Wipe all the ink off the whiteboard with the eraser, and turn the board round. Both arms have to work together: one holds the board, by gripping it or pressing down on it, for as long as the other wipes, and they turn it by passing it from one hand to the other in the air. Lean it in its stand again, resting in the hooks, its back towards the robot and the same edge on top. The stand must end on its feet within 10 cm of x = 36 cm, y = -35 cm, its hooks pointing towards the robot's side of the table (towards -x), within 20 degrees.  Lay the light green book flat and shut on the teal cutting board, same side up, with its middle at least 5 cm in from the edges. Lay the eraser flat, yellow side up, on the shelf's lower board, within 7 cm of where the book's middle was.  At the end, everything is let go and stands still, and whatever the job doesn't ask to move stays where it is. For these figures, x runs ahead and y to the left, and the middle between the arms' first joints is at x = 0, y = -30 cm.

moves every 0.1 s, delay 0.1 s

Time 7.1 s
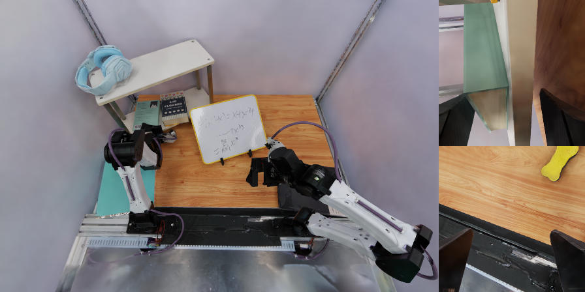C559 R536673316460577550592534522091 L403702397475521594505598479064

L501528497489500497500
L501527495489500497500
L501527494489500497500
L501528494489501497500
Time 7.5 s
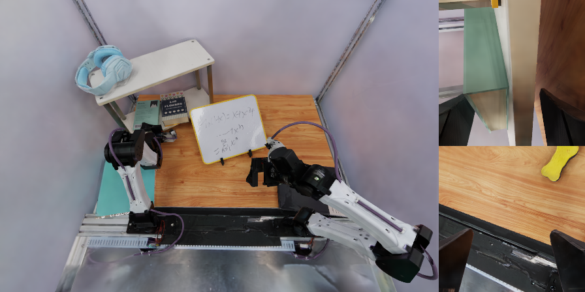C559 R536673316460577550592534522091 L402702398475521595505598480064

L511528496489501497500
L520527499489501497500
L525527493489500497500
L529526487489501497500
L530526478489502497500
L527526470489503497500
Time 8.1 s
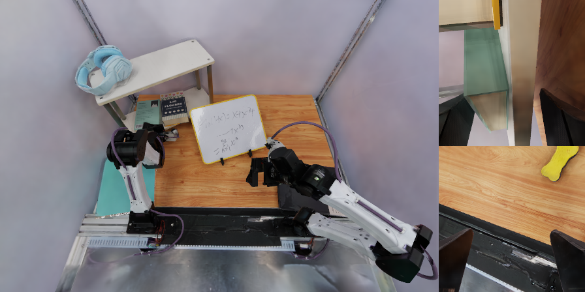C559 R536673316460577550592534522091 L406702398472521594506598480064

L523525463488503498500
L519524460489502498500
L516523460489501498500
L514523459489500498500
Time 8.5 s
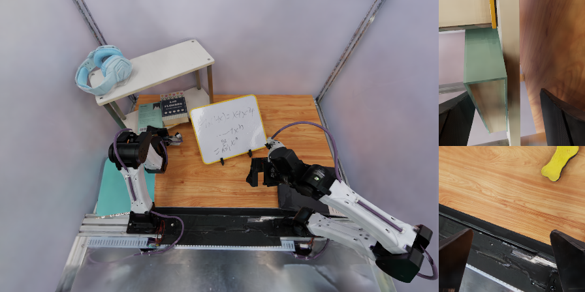C559 R536673316460577550592534522091 L411702391475521595506598480065

L513522459489500498500
L511522458489499498500
L507513467492499499495
L504504475495499500495
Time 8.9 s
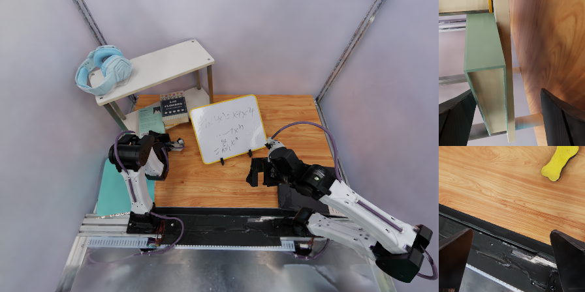C559 R536673316460577550592534522091 L414702384476521595506598479065

L501493485499499501491
L499484491502499502494
L499485493503498502500
L499487494502498502500
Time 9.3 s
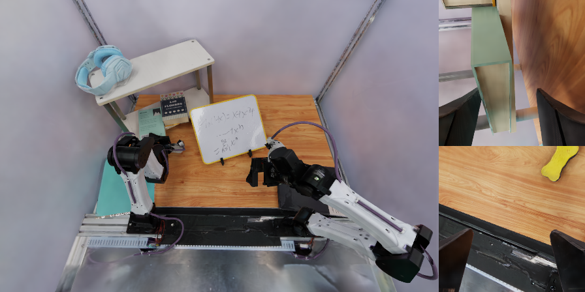C559 R536673316460577550592534522091 L415701382477522595505598479056

L499487495503498502500
L499487495503498502500
L499487495503498502500
L499487495503498501500
L499487495503499501500
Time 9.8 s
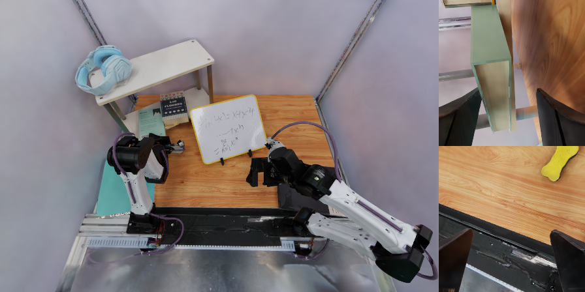C559 R536673316460577550592534522091 L415701381476522595505598478056

L500488498503499501500
L500489501503500501500
L501493502
L501495502
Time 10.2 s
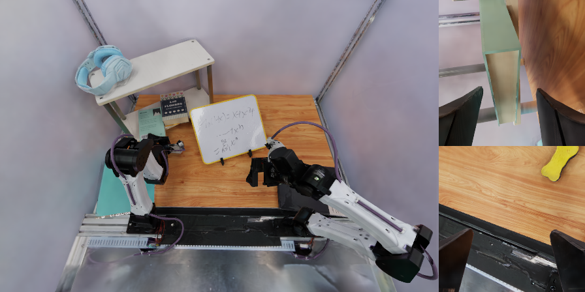C559 R536673316460577550592534522091 L414699380475521595504598480056

L501497502
L501497502
L501498502
L501498502
L501498502
L501498502
L501498502
L501498502
L500498502
L500498502
L500498502
L500498501
L500498501
L500498501
L501498504501496499500
L503498508501493499500
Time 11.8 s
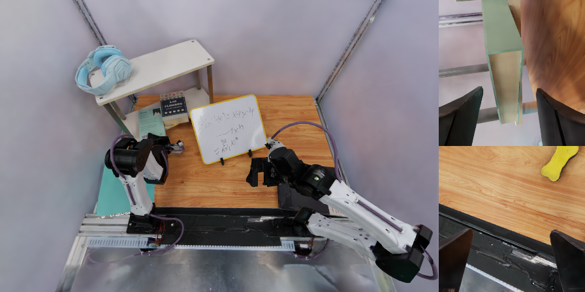C559 R536673316460577550592534522091 L415698380475520595504598480056

L504498510501489499494
L502504508499486499494
L497510501496487499500
L495513497496490499500
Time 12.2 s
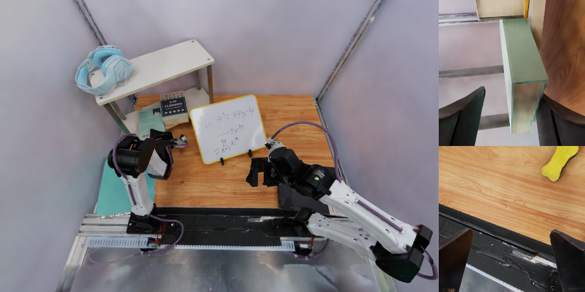C559 R536673316460577550592534522091 L417694384469516594504599485051

L495513496496494499500
L495512496497496499500
L496512496497497499460
L496511497498497499460
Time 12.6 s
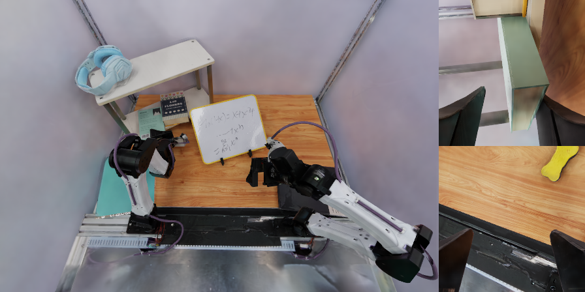C559 R536673316460577550592534522091 L417695384465517592505598483040

L497510497498497499461
L497509498498498499474
L497509497498498499474
L497508497497499499474
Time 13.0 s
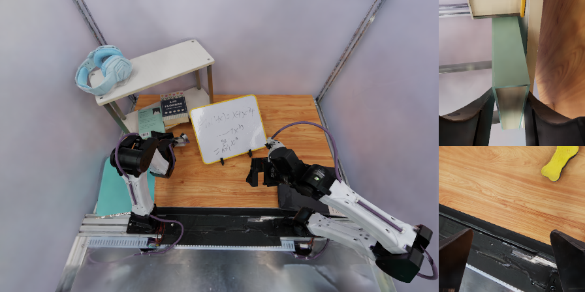C559 R536673316460577550592534522091 L417695384464517592505599484027

L498497497497499499490
L498486497497499499490
L499475497497499499490
L499466497
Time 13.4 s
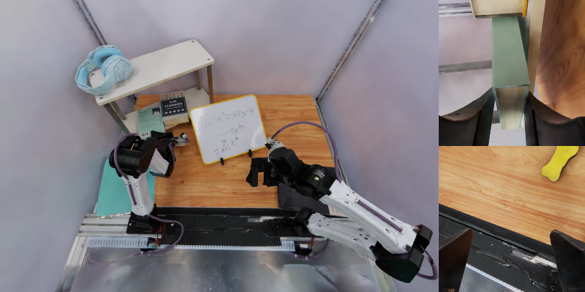C559 R536673316460577550592534522091 L417694384464519591506598482027

L499470498
L499479500500500501475
L499485502501500502476
L500486502502501502476
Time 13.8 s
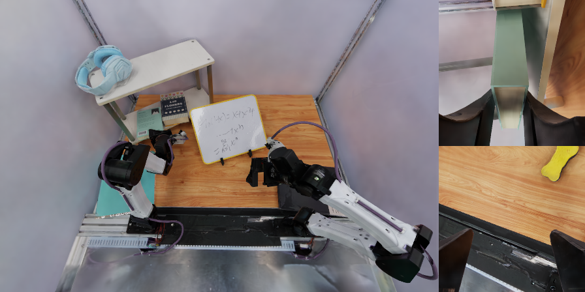C559 R536673316460577550592534522091 L416690383463521590507598480025

L500486502
L501486502502501501490
L501487502503501501490
L501488503503501501490
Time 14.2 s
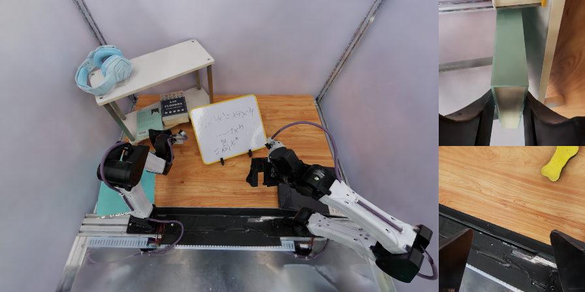C559 R536673316460577550592533522091 L416689383463522590507597479025

L501489503504501501490
L501489504504501501490
L501489504504501501490
L501489503504501500490
L501490503504501500490
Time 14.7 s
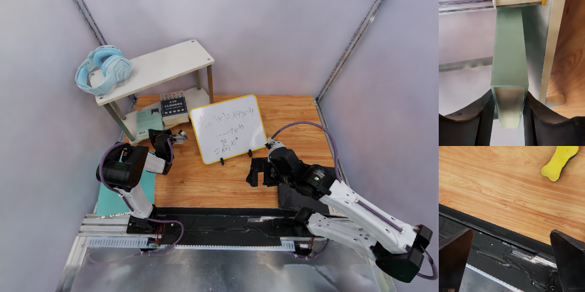C559 R536673316460577550592534522091 L416689383463522590506597478025

L501491503504501500490
L501493503503501500490
L501494503503500499490
L501495502503500499490
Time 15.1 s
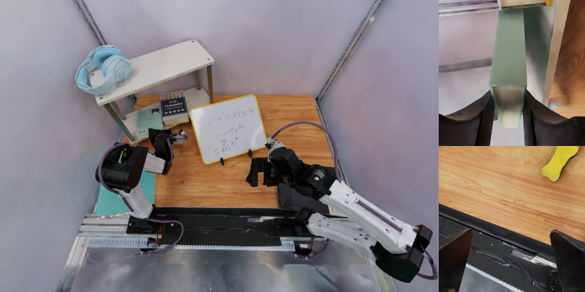C559 R536673316460577550592534522091 L416688383463522590505598479024

L500495502503500499490
L500496501
hold
hold
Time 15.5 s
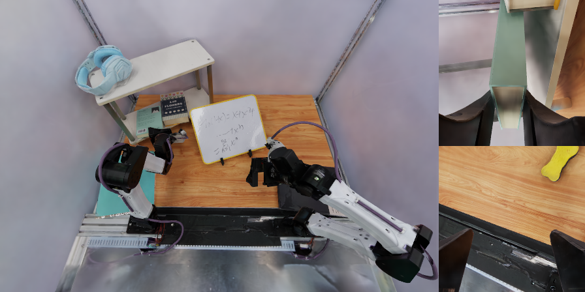C559 R536673316460577550592534522091 L417686384464520591506598481024

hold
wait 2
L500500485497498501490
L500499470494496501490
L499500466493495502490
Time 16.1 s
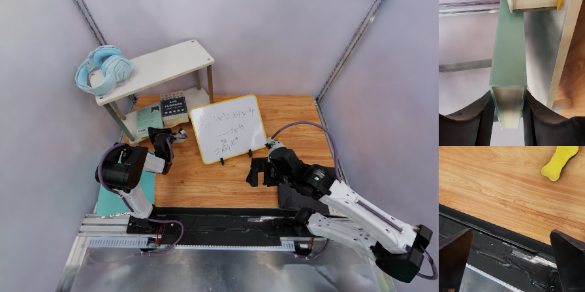C559 R536673316460577550592533522091 L417685383463519591506598482024

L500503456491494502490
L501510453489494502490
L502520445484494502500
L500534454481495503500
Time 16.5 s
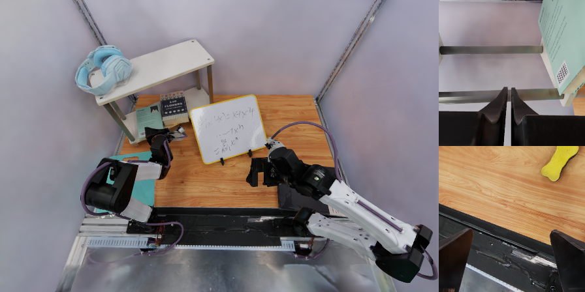C559 R536673316460577550592533522091 L418671375460509591508599493000

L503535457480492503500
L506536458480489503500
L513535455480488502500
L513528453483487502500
